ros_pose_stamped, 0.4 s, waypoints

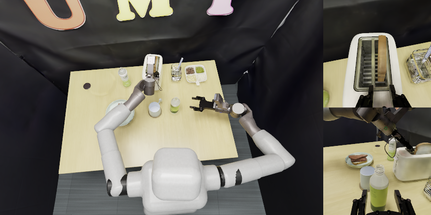R 426 -179 217, 34 92 -20, 94 -34 0, 53. L 683 50 191, 75 -15 -64, -19 -98 0, 30. Camera 29 38 1234, 35 -2 -94, -8 -100 -1
right_pose: {position: {x: 0.4260, y: -0.1789, z: 0.2169}, orientation: {x: -0.636, y: -0.444, z: -0.518, w: 0.361}}
right_gripper: {position: 0.0533}
left_pose: {position: {x: 0.6825, y: 0.0501, z: 0.1907}, orientation: {x: 0.903, y: -0.085, z: 0.420, w: 0.042}}
left_gripper: {position: 0.0304}

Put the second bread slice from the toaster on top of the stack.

right_pose: {position: {x: 0.4260, y: -0.1789, z: 0.2167}, orientation: {x: -0.636, y: -0.444, z: -0.518, w: 0.361}}
right_gripper: {position: 0.0544}
left_pose: {position: {x: 0.7241, y: 0.0406, z: 0.1844}, orientation: {x: 0.901, y: -0.100, z: 0.419, w: 0.049}}
